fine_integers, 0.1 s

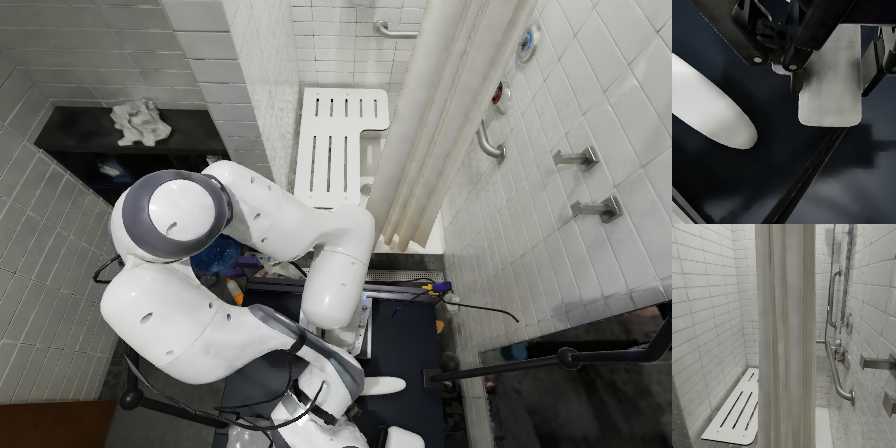R -288 4 486, 12 10 -99, -67 74 0, 42. Camera -223 -5 1390, 46 3 -89, 6 -100 0
-28841,438,48592,-10790,27931,832,4211

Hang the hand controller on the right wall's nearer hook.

-27411,793,48953,-11164,27433,1038,182
